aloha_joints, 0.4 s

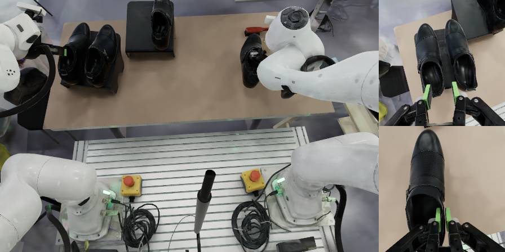R joints 9 -32 10 -158 -8 145 42, 412 -296 146, 34 -7 -94, -24 -97 -2, 6. L joints -14 -51 24 -159 4 144 21, 428 439 257, 56 -21 -80, -27 -96 7, 37. Camera -212 27 933, 43 -2 -90, -7 -100 -1
[-0.236, -0.899, 0.414, -2.771, 0.074, 2.513, 0.361, 0.46, 0.155, -0.562, 0.177, -2.764, -0.137, 2.528, 0.735, 0.08]

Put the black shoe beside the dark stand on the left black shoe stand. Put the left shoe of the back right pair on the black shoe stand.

[-0.236, -0.899, 0.414, -2.771, 0.074, 2.513, 0.360, 0.45, 0.166, -0.519, 0.221, -2.657, -0.129, 2.461, 0.779, 0.00]
